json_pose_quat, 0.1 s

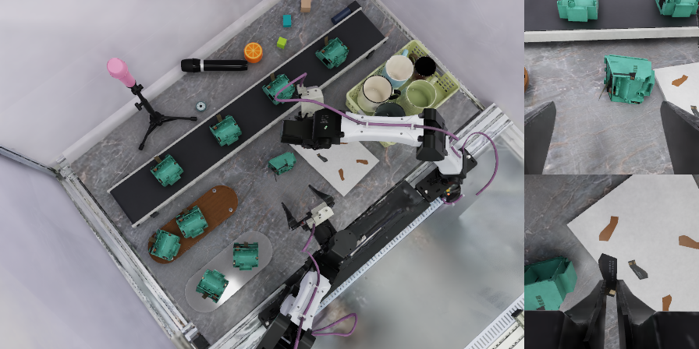R 336 -30 131, 39 -25 -88, -48 -88 3, 8. L 219 114 163, 99 -10 -8, -10 -99 3, 82. Camera 138 300 1402, 15 -12 -98, -62 -78 0
{"right": {"position": [0.336, -0.030, 0.131], "rotation": [0.076, 0.941, -0.238, 0.228], "gripper": 0.008}, "left": {"position": [0.219, 0.114, 0.163], "rotation": [0.045, 0.736, -0.023, 0.675], "gripper": 0.082}}

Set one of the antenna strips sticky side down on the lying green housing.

{"right": {"position": [0.328, 0.010, 0.153], "rotation": [0.040, 0.965, -0.105, 0.238], "gripper": 0.004}, "left": {"position": [0.218, 0.115, 0.153], "rotation": [0.024, 0.742, -0.043, 0.669], "gripper": 0.083}}
